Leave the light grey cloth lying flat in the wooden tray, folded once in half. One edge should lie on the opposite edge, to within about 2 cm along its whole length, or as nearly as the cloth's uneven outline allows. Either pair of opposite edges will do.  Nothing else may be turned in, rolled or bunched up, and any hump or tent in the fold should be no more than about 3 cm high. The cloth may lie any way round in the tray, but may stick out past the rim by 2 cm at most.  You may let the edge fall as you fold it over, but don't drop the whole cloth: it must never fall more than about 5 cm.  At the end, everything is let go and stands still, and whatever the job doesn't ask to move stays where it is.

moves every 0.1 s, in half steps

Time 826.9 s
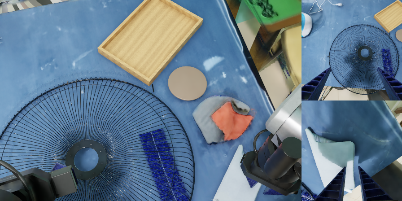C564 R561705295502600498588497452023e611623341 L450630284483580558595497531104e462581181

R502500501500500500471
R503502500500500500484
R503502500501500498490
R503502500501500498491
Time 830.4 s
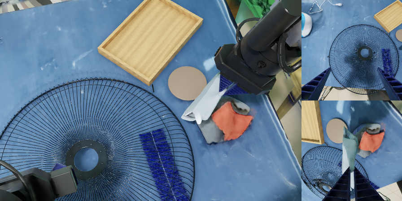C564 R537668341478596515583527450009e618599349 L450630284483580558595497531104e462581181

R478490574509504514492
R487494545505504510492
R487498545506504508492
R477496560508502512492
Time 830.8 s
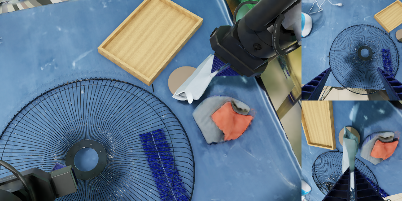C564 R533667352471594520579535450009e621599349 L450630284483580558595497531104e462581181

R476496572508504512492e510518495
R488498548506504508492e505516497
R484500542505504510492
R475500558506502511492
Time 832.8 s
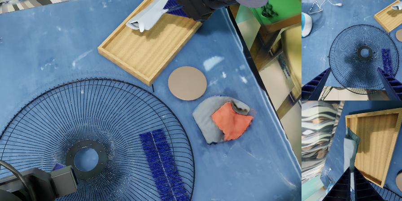C564 R507676402446574539560567457009e605614346 L450630284483580558595497531104e462581181

R458544535506500508492
R484554521502502501492
R509564502497502495492
R515564495495500493492e482528481
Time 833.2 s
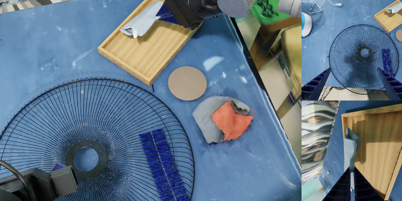C564 R504687405446574540561567457009e597618343 L450630284483580558595497531104e462581181

R511544496e486522485
R515530495495502496492
R517526493495502493492
R516528488495500493492
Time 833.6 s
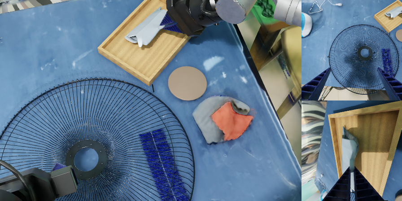C564 R507694403449577538563563455009e595621341 L450630284483580558595497531104e462581181

R514524491497500495492
R512520492497500495492
R508516494
R507512495498500499492
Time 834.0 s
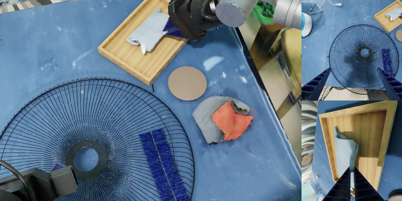C564 R509698401451580536565561453009e595622340 L450630284483580558595497531104e462581181

R507512495497500497492
R507510495
R505510497
R505508497500500497492
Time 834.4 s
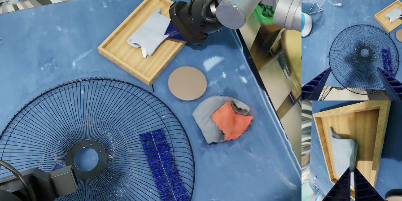C564 R510700400452581535565559452009e595622340 L450630284483580558595497531104e462581181

R506506500
hold
hold
hold
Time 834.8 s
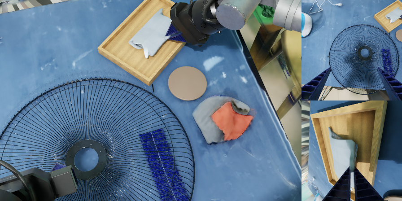C564 R511701400453581535566558452009e595622340 L450630284483580558595497531104e462581181

hold
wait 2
R499498502500500500518
R499498502500500500518
R500500500500500500513
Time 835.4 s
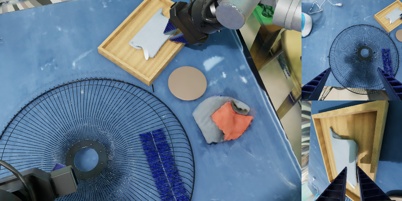C564 R510700400453581535566558452025e595622340 L450630284483580558595497531104e462581181

hold
hold
hold
hold
R504478495500500500505
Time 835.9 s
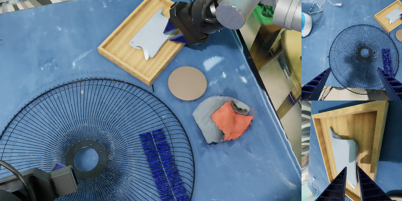C564 R511700400453581535566558452026e596622341 L450630284483580558595497531104e462581181

R509456492500500500505
R516430490
R520416483
R520414483
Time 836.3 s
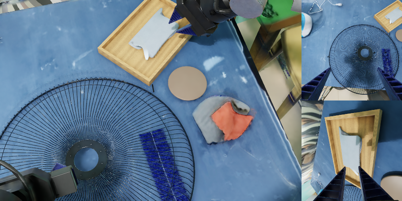C564 R514686398454582535566558452030e605617344 L450630284483580558595497531104e462581181

R520422480
R512456489
R501486496e507506498
Re498510496
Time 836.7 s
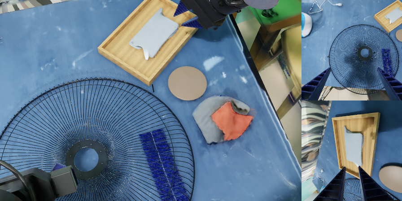C564 R517678396453581535566558452030e610615346 L450630284483580558595497531104e462581181

hold
hold
hold
hold
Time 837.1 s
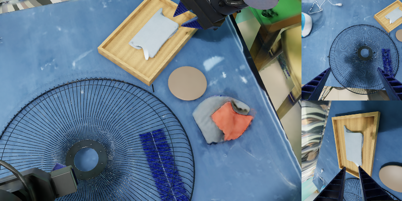C564 R516678396453581535566558452030e610615345 L450630284483580558595497531104e462581181

hold
hold
hold
hold
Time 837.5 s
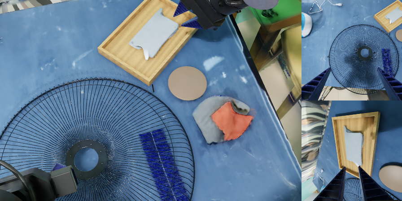C564 R516678396453581535566558452030e610615345 L450630284483580558595497531104e462581181

hold
hold
hold
hold
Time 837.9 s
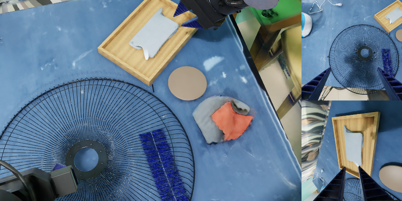C564 R516678396453581535566558452030e610615345 L450630284483580558595497531104e462581181

done
